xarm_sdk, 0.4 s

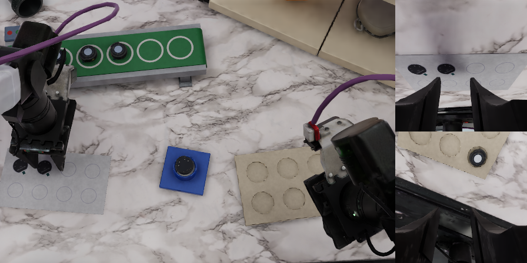R 171 -197 117, 28 17 -95, 51 -86 0, 43. L 275 266 29, -4 0 -100, -7 -100 0, 36. Camera 23 18 853, 35 0 -94, 3 -100 1
right.set_servo_cartesian([171.0, -196.6, 116.6, -179.9, -18.9, 30.6])
right.set_gripper_position(426)
left.set_servo_cartesian([274.7, 266.3, 29.3, 179.9, 2.4, -3.8])
left.set_gripper_position(362)

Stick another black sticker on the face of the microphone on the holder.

right.set_gripper_position(432)
left.set_servo_cartesian([280.3, 278.5, 31.0, 179.6, 0.1, -4.2])
left.set_gripper_position(360)
